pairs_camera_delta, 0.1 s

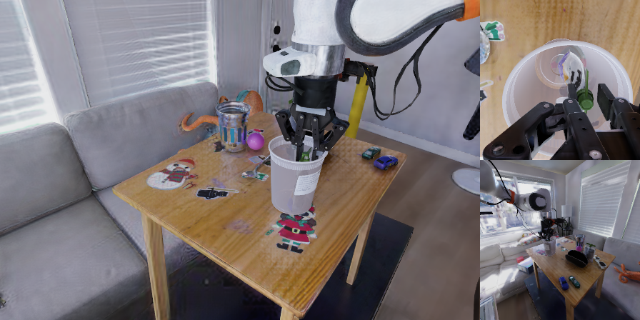R 132 -5 612, 1 86 51, 85 26 -46, 27. Camera 433, 1 -86 -52

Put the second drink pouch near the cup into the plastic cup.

position x=+0 y=-5 z=-3 rotation rx=+0.0 ry=+0.3 rz=-0.1
